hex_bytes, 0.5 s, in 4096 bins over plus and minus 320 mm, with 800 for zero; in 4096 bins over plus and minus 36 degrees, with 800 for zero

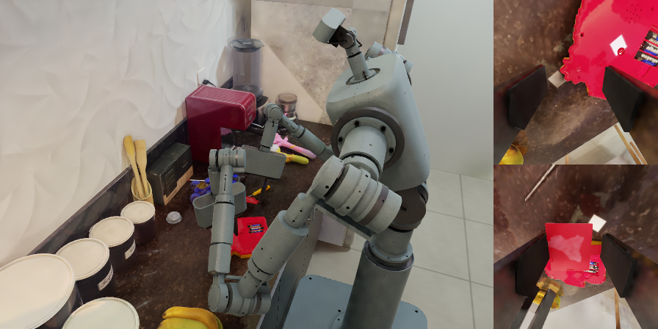R 18 865 1061, -25 91 -32, 96 28 4, 58. L -67 866 874, 6 99 8, 88 -10 47, 60. Camera 948, 0 56 83, 100 0 0

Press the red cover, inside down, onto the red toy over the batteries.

7747AE782B344BF8CC68E8898987954229BF8D4509
